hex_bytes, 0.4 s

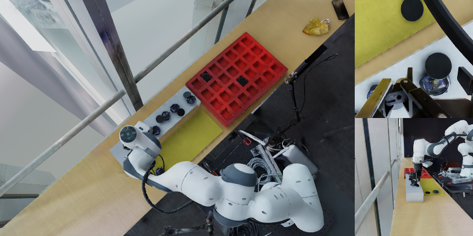R -182 1354 240, 0 100 4, -98 1 -22, 66. Camera 1466, 1 96 28, 100 -1 0

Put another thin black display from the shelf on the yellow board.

7FC80480E80A7F67F13FA
